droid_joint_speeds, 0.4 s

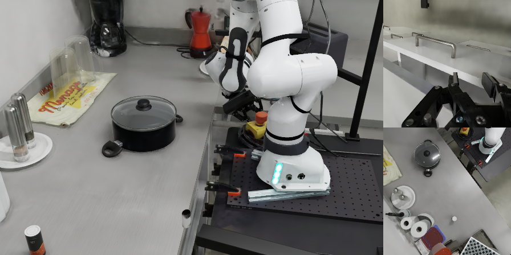R joints -64 40 -4 -125 -57 140 70, 82 -459 -11, -58 -7 -81, 81 6 -58, 39. Camera 91 1143 947, 14 -84 -53, -99 -16 0

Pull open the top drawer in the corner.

[-0.07, 0.01, -0.01, 0.10, -0.02, 0.34, 0.09, 0.52]
